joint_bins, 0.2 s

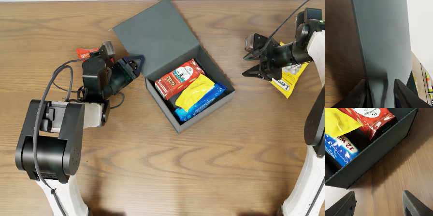R joints -8 129 104 -64 -45 -88, 450 -196 108, 11 70 -71, 99 -16 -1, 47. L joints -6 117 48 46 30 -53, 477 117 94, 74 -57 -34, -1 -52 85, 25. Camera 37 30 917, 33 2 -94, 0 -100 -2

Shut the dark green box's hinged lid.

128 128 128 128 128 128 129 125 115 122 124 133 169 67
